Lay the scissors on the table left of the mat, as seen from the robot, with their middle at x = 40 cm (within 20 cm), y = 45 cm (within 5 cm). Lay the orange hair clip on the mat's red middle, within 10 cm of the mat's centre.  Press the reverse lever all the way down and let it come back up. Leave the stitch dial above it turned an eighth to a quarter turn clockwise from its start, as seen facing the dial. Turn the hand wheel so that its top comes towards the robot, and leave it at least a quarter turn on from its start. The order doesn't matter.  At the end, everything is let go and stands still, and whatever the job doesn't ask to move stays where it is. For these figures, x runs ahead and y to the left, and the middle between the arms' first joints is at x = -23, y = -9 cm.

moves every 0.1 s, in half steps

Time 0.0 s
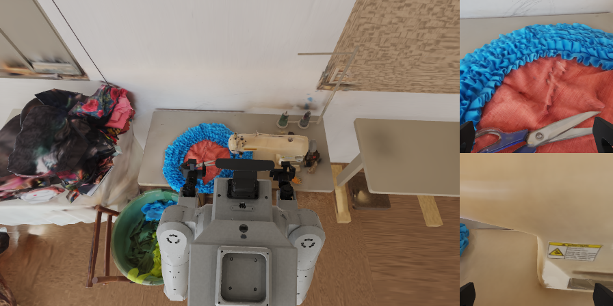C562 R574832406503537593600499497089e564821248 L451835410505539592600501494089e450821252

L501502502497506502500
L501504504495512504500
L498510507488526511495
L494514512484536515495
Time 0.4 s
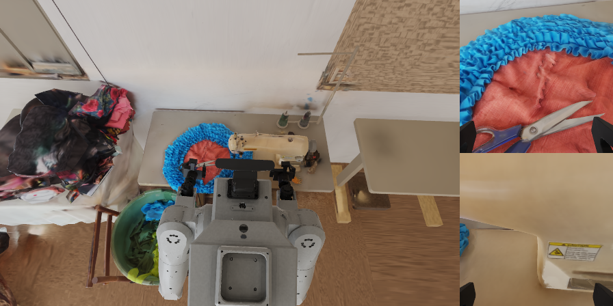C562 R574832406503537593600499497089e564821248 L453837410515544589598503482086e442820253

L489518518478548521490
L487520522474558525494e317480586
L491526522469566528490e295464610
L488532521464574532494e277444636
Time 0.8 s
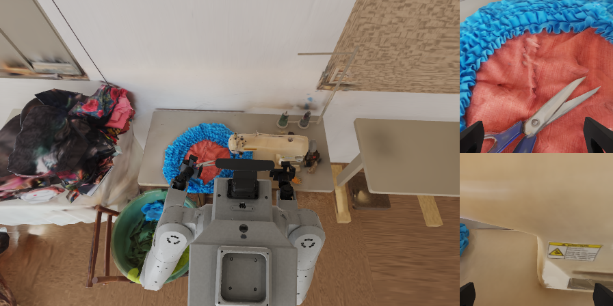C562 R574832406503537593600499497089e564821248 L453840412531555577590509458073e421819263

L487536522461584534490e263422664
L480540523454594539494e258400693
L472546526451602544491e262382723
L465552526446610548495e277368749
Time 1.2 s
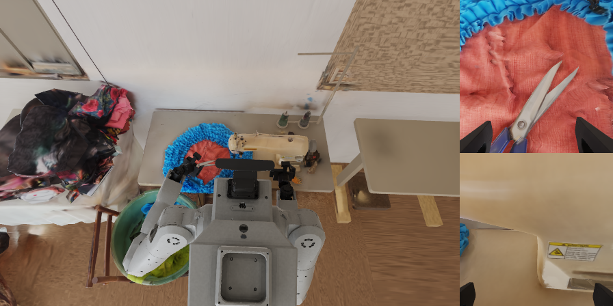C562 R574832406503537593600499497089e564821248 L457845413546566559573509433061e402814277

L456562528447608549500e306368755
L444570532447606552500e339374755
L433566530454592549500e371386726
L426562528459580545500e400400700
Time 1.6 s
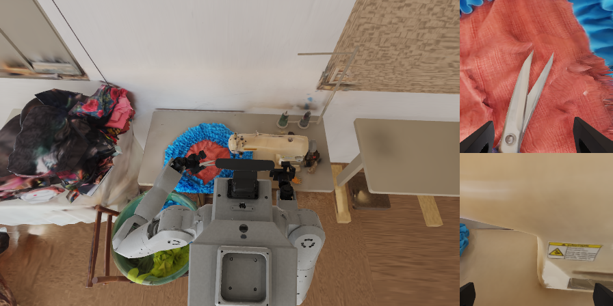C562 R574832406503537593600499497089e564821248 L461851414554577535548506413060e389807295

L421550524465564541500e419412663
L421536524472548533500e436426628
L428520524480534527500e452440596
L440506523488520521500e468458564
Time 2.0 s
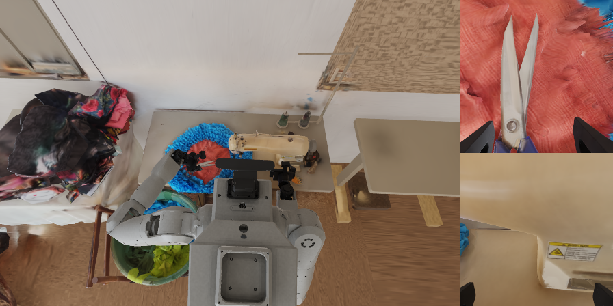C562 R574832406503537593600499497089e564821248 L455857415549586512527499404060e382800310

L460496523497508512500e482476536
L485492516
L501496504
L506500501
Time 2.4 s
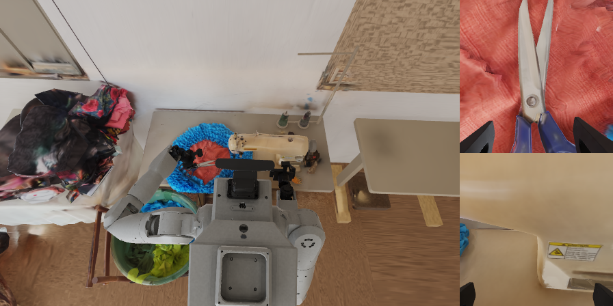C562 R574832406503537593600499497089e564821248 L450856418545588511525500403060e379797314

L504500502
hold
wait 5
L504504502
L508508504
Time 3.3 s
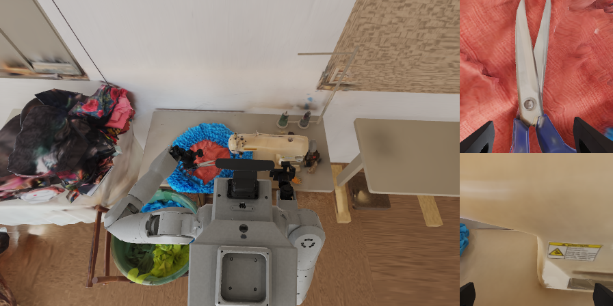C562 R574832406503537593600499497089e564821248 L451857417546588511525499403060e380797314

L511510504
L508510507
L506510508
L506512508
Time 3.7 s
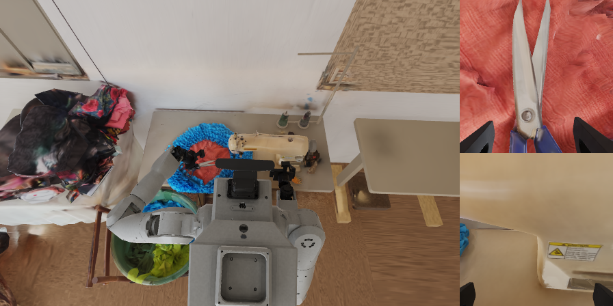C562 R574832406503537593600499497089e564821248 L453859418546588510525499403060e382799314

L506510508
L505512506
L499512506
L498514504
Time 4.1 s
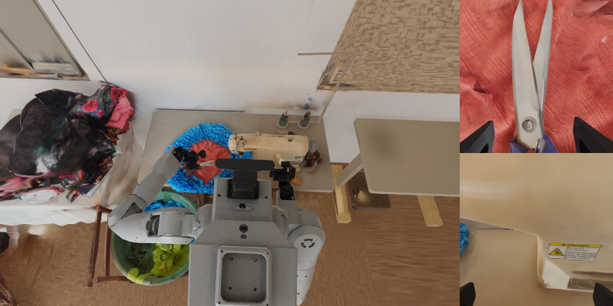C562 R574832406503537593600499497089e564821248 L454862418546588511525499403060e383800315

L497516502
L497518502
L498518501
L498516501
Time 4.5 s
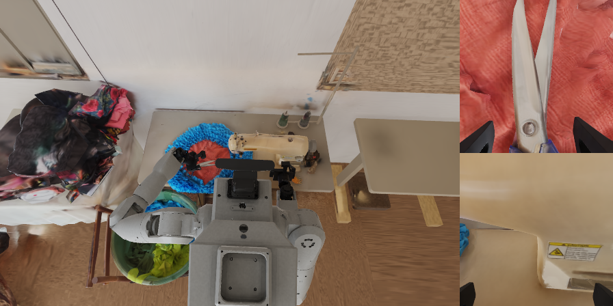C562 R574832406503537593600499497089e564821248 L454865418546588511525499403060e384801315

L498516501
L498516501
L498518501
L498518501
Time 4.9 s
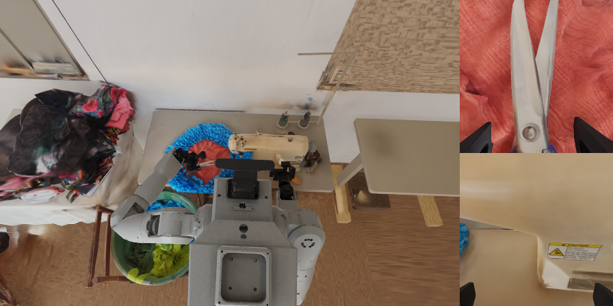C562 R574832406503537593600499497089e564821248 L454866419546588511524499403059e385802315

L500500500
L500500500
hold
L497504500
hold
L497502500500500500460
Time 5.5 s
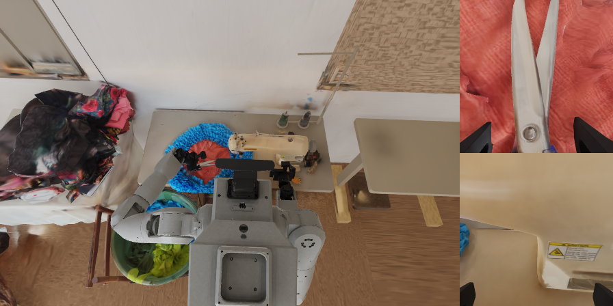C562 R574832406503537593600499497089e564821248 L454866419546588512525500403053e385802315

L499500498500500500460
L500500497499500498460
L499500498500500500472
L496502498498500501477
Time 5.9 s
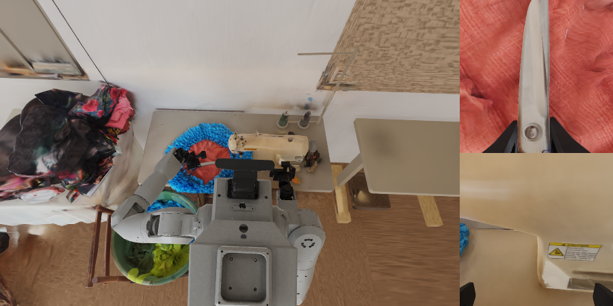C562 R574832406503537593600499497089e564821248 L455866419546588512524500403024e385802315

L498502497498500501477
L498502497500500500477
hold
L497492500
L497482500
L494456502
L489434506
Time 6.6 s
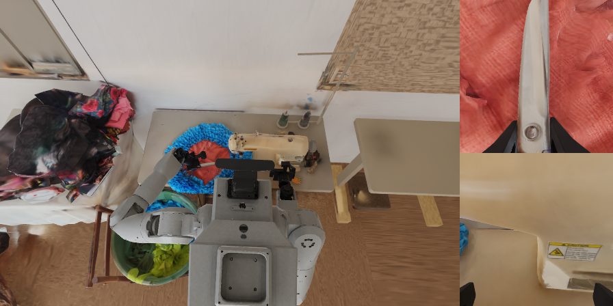C562 R574832406503537593600499497089e564821248 L455863417547588510524498403024e384801315

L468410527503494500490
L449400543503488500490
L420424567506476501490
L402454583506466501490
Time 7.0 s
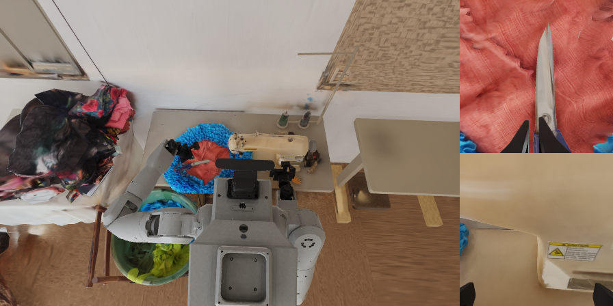C562 R574832406503537593600499497089e564821248 L443848426545588516536498407004e379796316

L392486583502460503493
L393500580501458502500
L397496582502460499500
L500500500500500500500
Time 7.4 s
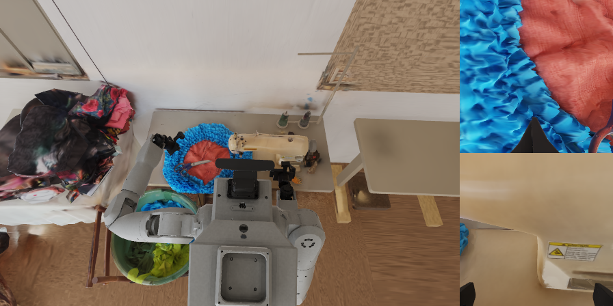C562 R574832406503537593600499497089e564821248 L423849439538589526559499419000e380796318

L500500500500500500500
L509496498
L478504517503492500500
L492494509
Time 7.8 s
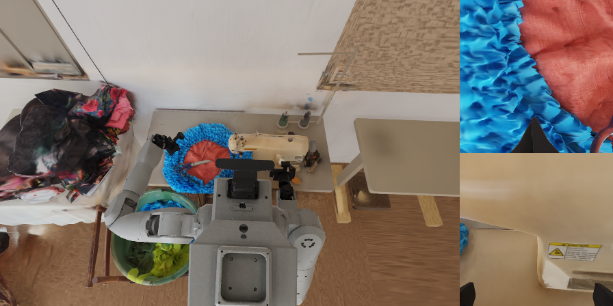C562 R574832406503537593600499497089e564821248 L423850438538589525559497419000e380796318

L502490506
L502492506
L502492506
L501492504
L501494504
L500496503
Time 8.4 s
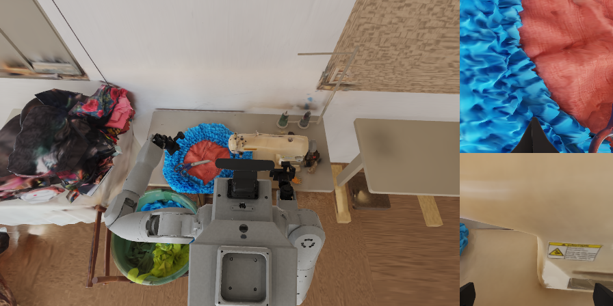C562 R574832406503537593600499497089e564821248 L424849438539589525558498419000e380796318

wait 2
L503498498500502500514
L510500493498504501507
L523500480498508504514
L531502472498510504507
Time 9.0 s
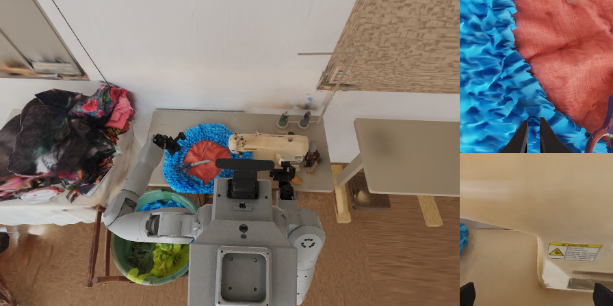C562 R574832406503537593600499497089e564821248 L426849437538589524556499417011e379795318

L545502459498514507523
L549506451496518508518
L553510443496520508527
L551508447498518507519
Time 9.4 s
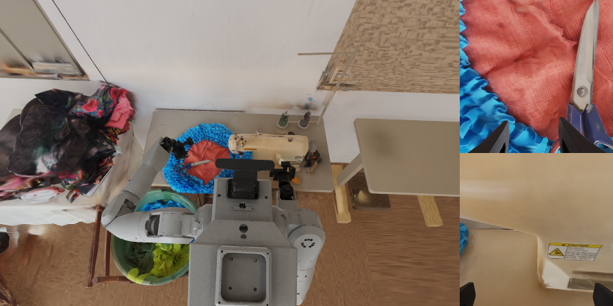C562 R574832406503537593600499497089e564821248 L436849428537591519545500411042e378794317

L544516452498514507521
L539524456498512507512
L524530469498506504507
L513528480
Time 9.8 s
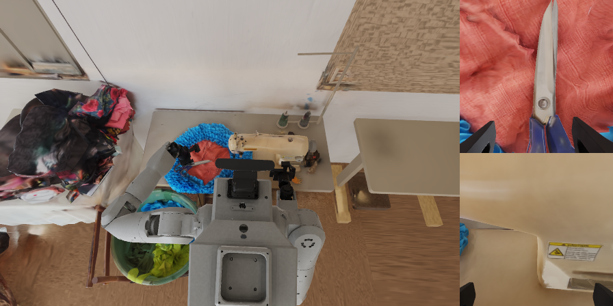C562 R574832406503537593600499497089e564821248 L443853421535592515538501407058e378795315

L506520491
L502510496
L503506498
L502504499
L502504499
L502504499
L502504499
L502504499
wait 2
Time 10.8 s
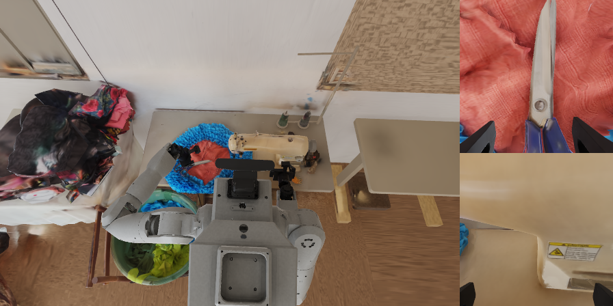C562 R574832406503537593600499497089e564821248 L443855420535593515538501408058e378795314

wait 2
L502506499500502500500
L503512498
L503514498500504500500
L505516496497506500500
L505514496
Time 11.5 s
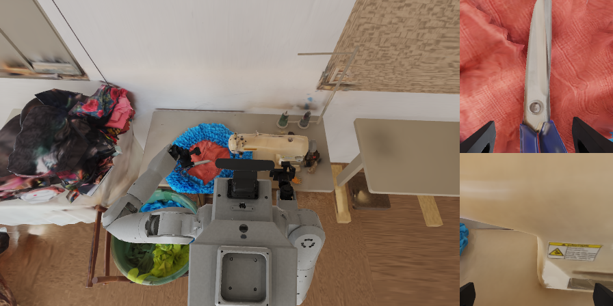C562 R574832406503537593600499497089e564821248 L443858419535593513536500407058e379796314

L504510502499504498500
L505508504
L504508505500504500500
L504508502
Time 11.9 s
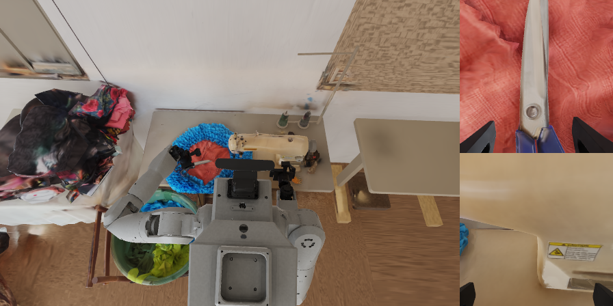C562 R574832406503537593600499497089e564821248 L444861419535593512534499406058e379797315

L505508504
L504508505
L501510504
L502512503
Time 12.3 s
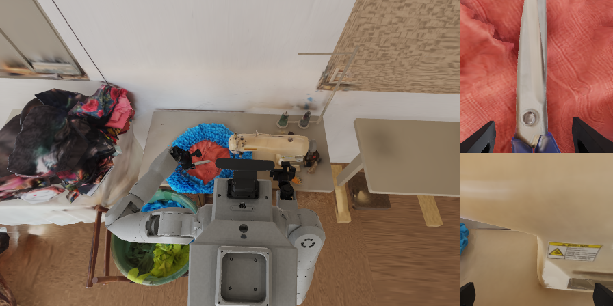C562 R574832406503537593600499497089e564821248 L444863419535593511534498406058e380797315

L501512504
L502512503
L501514502
L501510502
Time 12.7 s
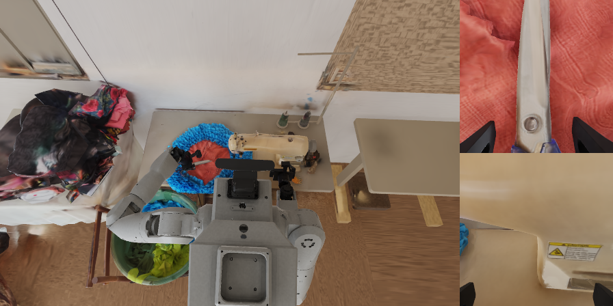C562 R574832406503537593600499497089e564821248 L444866419535593512534499406058e381798315

L501504502
hold
L502498503
L502498503
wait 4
L498498501500502500460
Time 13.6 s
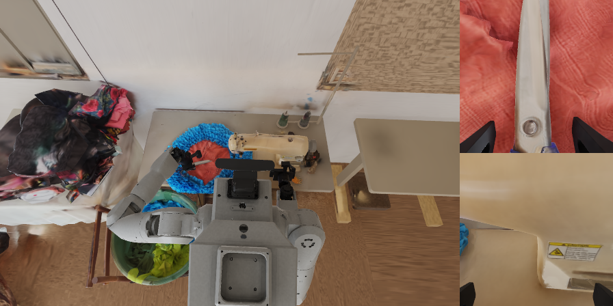C562 R574832406503537593600499497089e564821248 L444866419536593511534499406051e381799315

L498496501500502500460
L498496501500500500460
L497498502501500502465
L498498501500500500465
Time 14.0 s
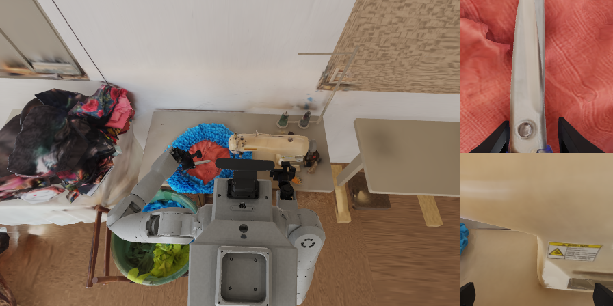C562 R574832406503537593600499497089e564821248 L445866419536593511533498406036e381798315

L497498502500500500465
hold
L498490501
L498480501
L492456503
L488432507
L469410526503494500490
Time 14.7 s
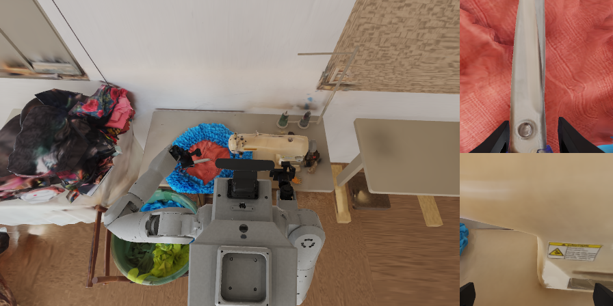C562 R574832406503537593600499497089e564821248 L444859419536593510533498406036e379796316

L453404540504488499490
L424434562504474499490
L403468577503464498490
L392496586502456496490
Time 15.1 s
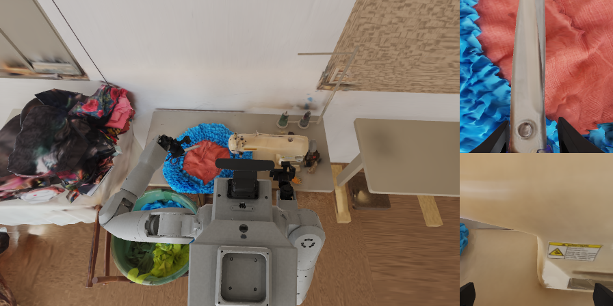C562 R574832406503537593600499497089e564821248 L427846432534592520550500414036e376792318

L395506586504456495490
L403504587504456495490
L406500588502456493490
L404496592504456492490
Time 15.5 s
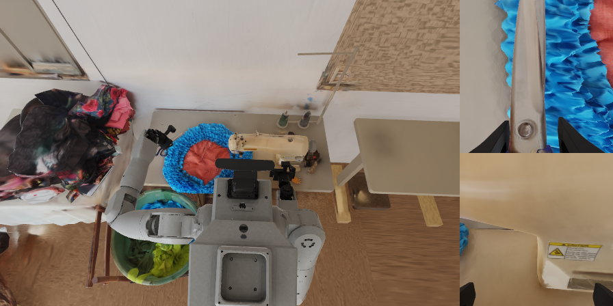C562 R574832406503537593600499497089e564821248 L406848449528590532574501433036e381796324

L402494593505458494490
L412512583504464495490
L426524575504470495490
L452544553504482495490
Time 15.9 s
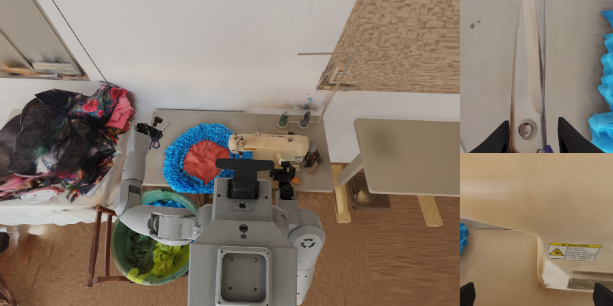C562 R574832406503537593600499497089e564821248 L388851465521589541588500453036e388798334

L474556535502492496490
L489558518
L495550516
L497532512
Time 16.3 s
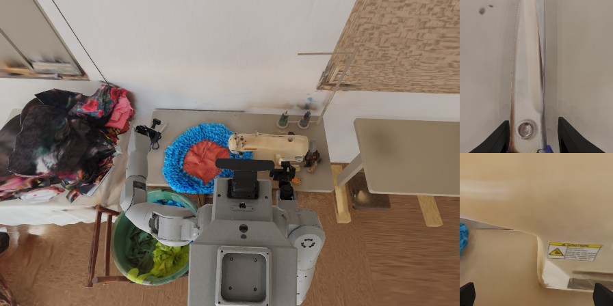C562 R574832406503537593600499497089e564821248 L384862468521589541589499455036e393799340

L500518510
L502502509
L500498507
L501496504
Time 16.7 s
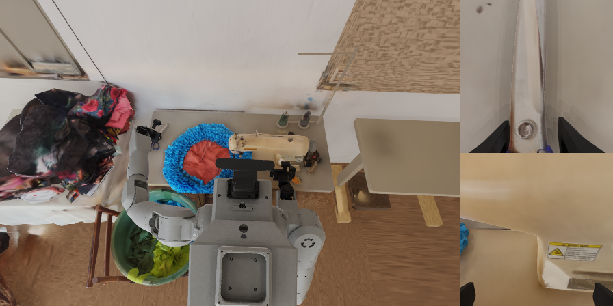C562 R574832406503537593600499497089e564821248 L384864469522589541589499455036e394799341

L501496502
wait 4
L500506500
L500512500
L499514498
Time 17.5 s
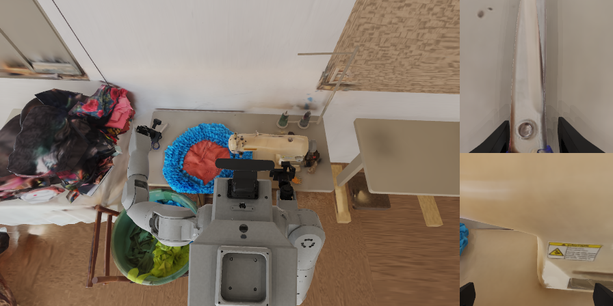C562 R574832406503537593600499497089e564821248 L384864469522588542589500454036e395799341

L500516500
L501516502
L503512500
L503510500
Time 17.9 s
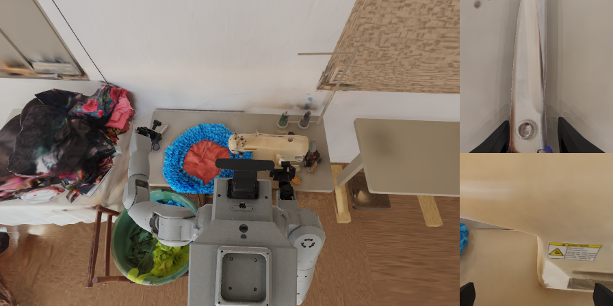C562 R574832406503537593600499497089e564821248 L384867469522588542589499455036e396800342

L500512500
L501514502
L503514500
L503512500
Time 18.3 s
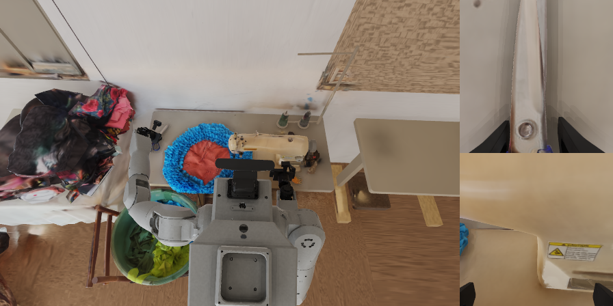C562 R574832406503537593600499497089e564821248 L384868469522588542589500455036e396800342

L502514499
L503518498
L500500500
L500500500
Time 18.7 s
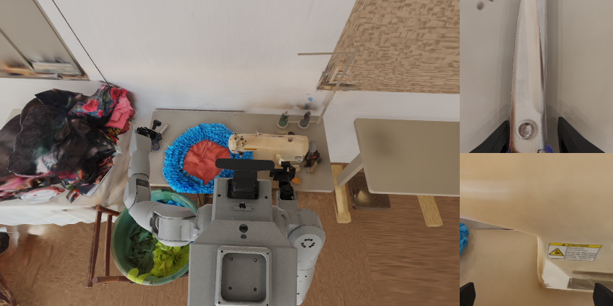C562 R574832406503537593600499497089e564821248 L383868470522588543589500455036e396800343

hold
L499504498
hold
L500502497500500500517
L499502498500500500517
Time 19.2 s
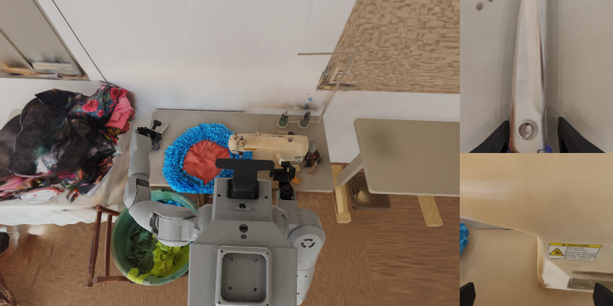C562 R574832406503537593600499497089e564821248 L384868470522588542589500455042e396800343

L500504497500500500516
hold
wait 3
L500494500
L500486500
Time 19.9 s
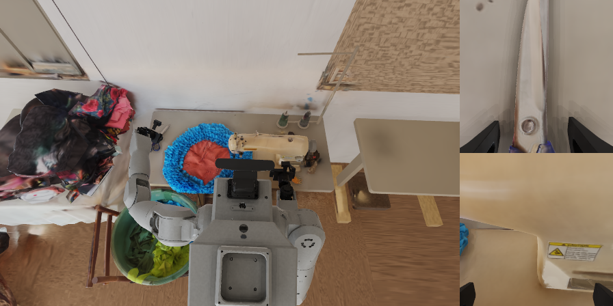C562 R574832406503537593600499497089e564821248 L384867470522588542589500455051e396800343

L499466498
L500450497
L494424485500500500512
L488406474501500502512
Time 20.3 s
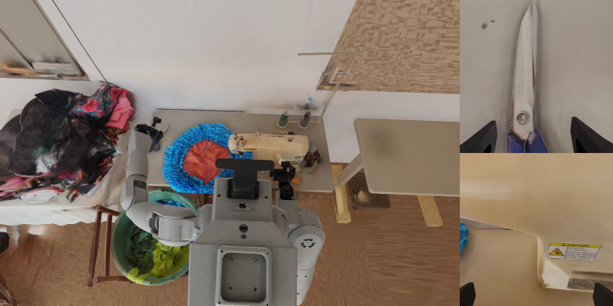C562 R574832406503537593600499497089e564821248 L386856469522588542589499454059e392798339

L488410464501500502518
L488424461500500503512
L494454469498500501511
L496474478498500501505
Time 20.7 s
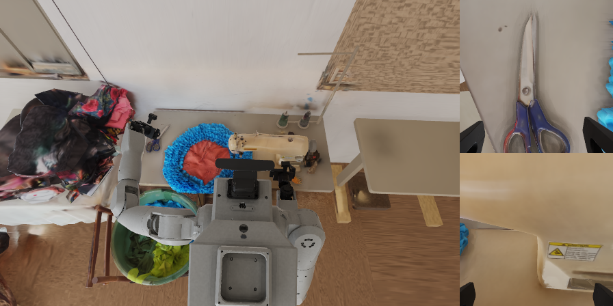C562 R574832406503537593600499497089e564821248 L383842464521587544589501455075e385796332

L499490488
L501502492
L502502496
hold
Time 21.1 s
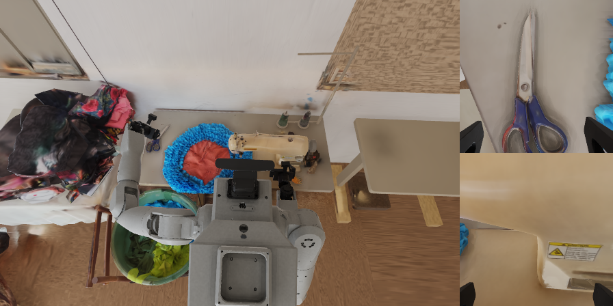C562 R574832406503537593600499497089e564821248 L383842463521588543589501455076e384796331

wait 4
R503502500
R507504502
R514506505497500500485
R520512507496500501485
R530516510496500501475
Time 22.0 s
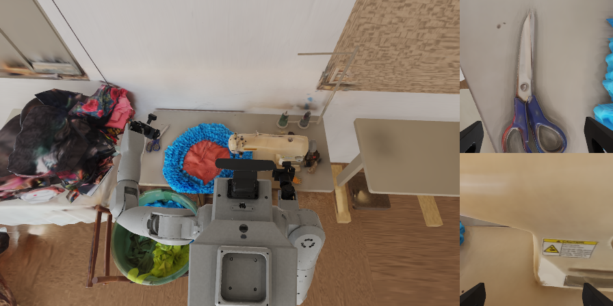C562 R576834407503539592600499497069e565821249 L383842463521588543589500455076e384795331

R532516513496500501484
R534518515493500500474
R534518515493500500483
R534516515496500501473
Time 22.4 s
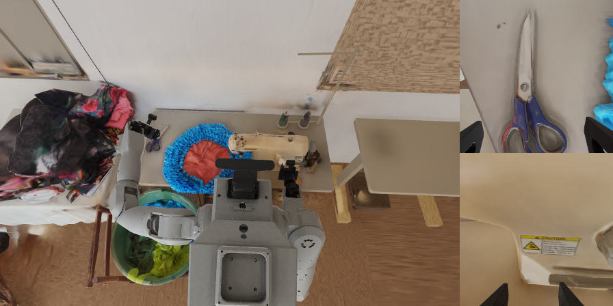C562 R582837409503542591600499497034e568822252 L383842463521588543589500455076e384795331

R534518515496500501484
R535522516494500502477
R536522521494500502487
R529520528496500501487
